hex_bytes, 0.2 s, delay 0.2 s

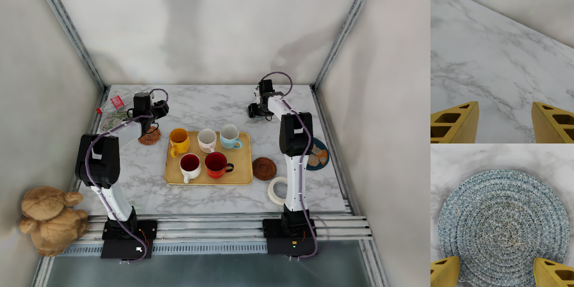R 220 932 744, -5 90 43, 99 0 13, 58. L -246 823 691, 14 55 82, 91 -40 11, 40. Camera 951, 0 85 52, 100 0 0

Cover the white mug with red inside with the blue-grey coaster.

84466C82F85884976362075C967A6670354E6E9B42
